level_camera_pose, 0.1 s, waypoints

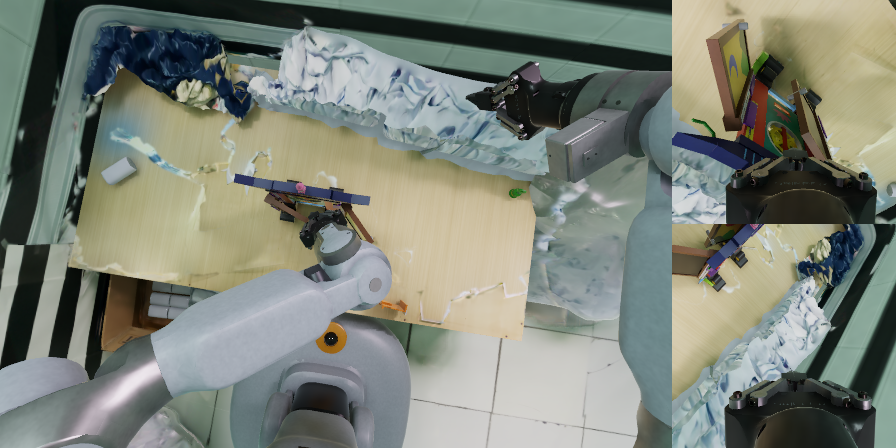R 199 502 223, -35 83 44, -42 -56 72, 0. L -58 732 67, -28 89 36, -85 -6 -52, 0. Camera 987, -1 100 6, 100 1 0
R550626306465583544458444572000 L486683267472589536415494448000

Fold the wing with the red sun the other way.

R550625306465583544459444572000 L483690269472589535415493448000
